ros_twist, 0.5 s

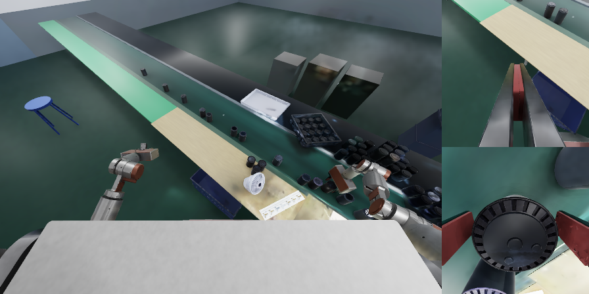R 423 -755 52, 1 -7 -100, -100 -6 0, 84. L 556 421 294, 74 1 -68, 3 -100 2, 0. Base. Camera 62 2 1005, 59 0 -81, 0 -100 0

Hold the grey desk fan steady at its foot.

right_twist: {linear: {x: -0.002, y: -0.005, z: 0.009}, angular: {x: -0.01, y: 0.00, z: 0.00}}
right_gripper: {position: 0.084}
left_twist: {linear: {x: 0.000, y: 0.000, z: 0.000}, angular: {x: 0.00, y: 0.00, z: 0.00}}
left_gripper: {position: 0.000}
cmd_vel: {linear: {x: 0.000, y: 0.000}, angular: {z: 0.000}}
